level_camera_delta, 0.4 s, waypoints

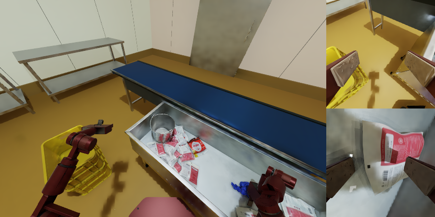R 556 895 46, -14 84 -52, -22 -54 -81, 74. L -406 611 473, -1 64 76, 100 1 1, 74. Base. Camera 932, 0 68 73, 100 0 0

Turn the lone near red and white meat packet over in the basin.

R500504500500500500500 L500500500500500500500 B500500500
